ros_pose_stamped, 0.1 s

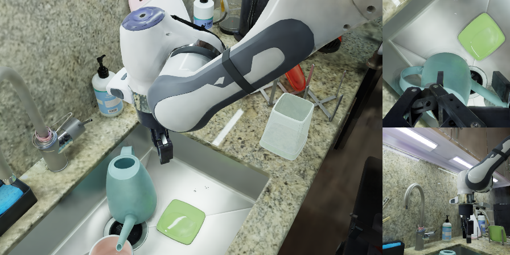R 649 -12 239, 0 -3 -100, -73 68 -2, 64. Camera 359 401 871, 30 -59 -74, -89 -45 0
pose: {position: {x: 0.6488, y: -0.0118, z: 0.2395}, orientation: {x: 0.398, y: -0.917, z: 0.015, w: 0.007}}
gripper: {position: 0.0642}

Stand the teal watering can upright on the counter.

pose: {position: {x: 0.6814, y: 0.0073, z: 0.2246}, orientation: {x: 0.362, y: -0.931, z: -0.045, w: -0.025}}
gripper: {position: 0.0640}
